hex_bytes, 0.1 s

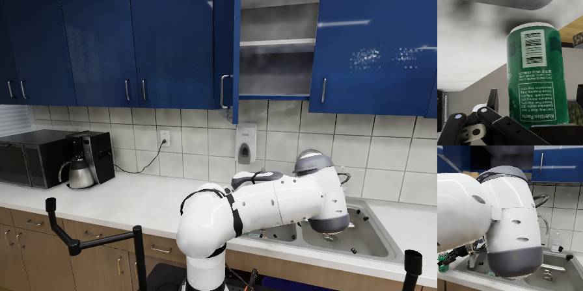R -88 623 951, -88 47 -10, 12 0 -99, 87. Camera 878, 0 25 97, 100 0 0

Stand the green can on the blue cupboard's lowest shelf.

800800800800800800013
